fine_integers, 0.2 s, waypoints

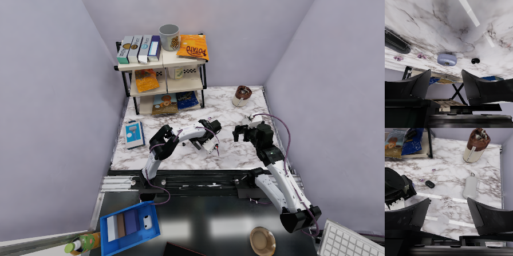R 252 -248 201, 88 18 -44, 21 -98 1, 104. L 291 20 60, 25 12 -96, -68 73 -9, 81. Camera -166 47 964, 49 0 -87, -1 -100 0
25210,-24771,20124,-25624,-2729,-16078,10400,29070,1996,5961,-10606,26526,233,8136

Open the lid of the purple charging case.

25203,-24795,20027,-25592,-2597,-15990,10400,28952,1464,5737,-9338,27652,546,8232
